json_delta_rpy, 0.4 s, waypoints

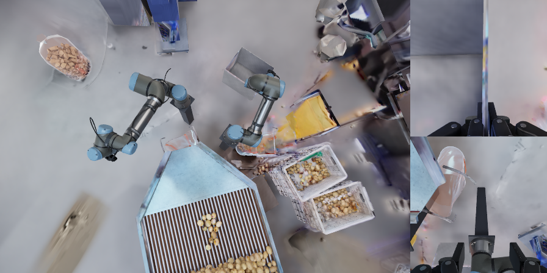R 513 -267 412, -42 0 -91, 2 -100 -1, 57. L -692 221 -183, -34 -4 -94, -1 100 -4, 7. Camera 363 248 1761, -13 -9 -99, -59 81 0

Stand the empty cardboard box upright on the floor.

{"right": {"position": {"x": -0.1, "y": 0.0, "z": 0.2}, "rotation": {"roll": 0.0, "pitch": 0.1, "yaw": 0.0}}, "left": {"position": {"x": 53.7, "y": 12.1, "z": -189.3}, "rotation": {"roll": -0.5, "pitch": -0.2, "yaw": 0.5}, "grip": 0.00}}
